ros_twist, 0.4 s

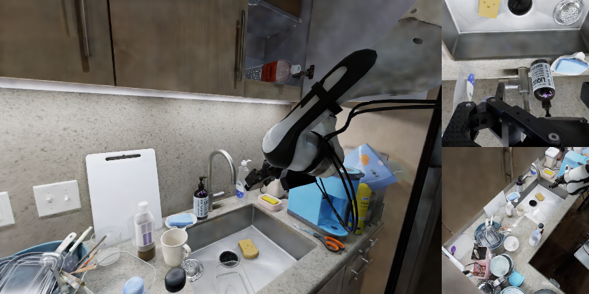R 661 87 266, 57 11 -81, -14 99 3, 88. Camera 165 462 540, 89 -41 -21, -41 -91 3

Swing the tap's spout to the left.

twist: {linear: {x: 0.102, y: 0.030, z: -0.049}, angular: {x: -0.01, y: -0.12, z: 0.00}}
gripper: {position: 0.088}
